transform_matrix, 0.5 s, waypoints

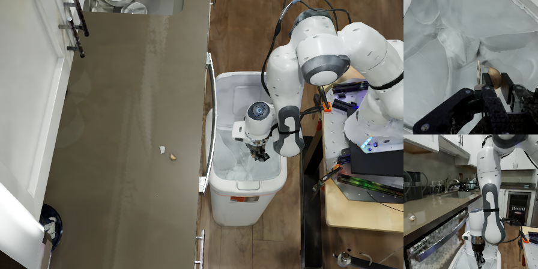R 366 53 -306, -8 -1 -100, -64 77 4, 18. Camera 525 849 1403, 3 -45 -89, -100 -8 1
matrix: -0.766 -0.638 -0.076 0.366 -0.639 0.769 -0.008 0.053 0.063 0.042 -0.997 -0.306; gripper: 0.018

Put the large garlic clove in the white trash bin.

matrix: -0.762 -0.644 -0.073 0.368 -0.646 0.764 0.002 0.043 0.055 0.048 -0.997 -0.365; gripper: 0.000
